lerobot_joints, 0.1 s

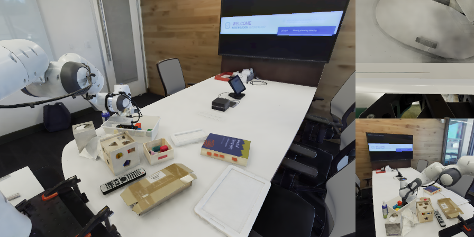R joints 32 82 -3 -53 4 131 -1, 631 365 19, -6 -3 -100, -47 88 0, 31. Camera 79 -489 643, 69 57 -45, 63 -78 -2
{"j1.pos": 31.7, "j2.pos": 82.1, "j3.pos": -3.3, "j4.pos": -52.7, "j5.pos": 4.1, "j6.pos": 131.2, "j7.pos": -1.3, "grip.pos": 35}

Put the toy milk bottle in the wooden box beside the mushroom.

{"j1.pos": 31.7, "j2.pos": 81.2, "j3.pos": -3.3, "j4.pos": -53.6, "j5.pos": 4.2, "j6.pos": 131.1, "j7.pos": -1.2, "grip.pos": 0}
